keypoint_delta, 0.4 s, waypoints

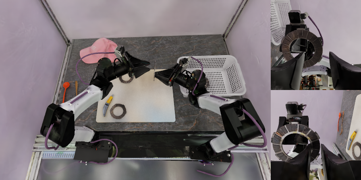R 66 712 448, -82 -4 57, 1 100 8, 19. L 10 639 448, 91 -3 42, 0 -100 -7, 48. Camera 945, -6 89 45, 100 6 0

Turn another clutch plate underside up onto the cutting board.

R500500500500522502500483498 L524498498498500500499491502
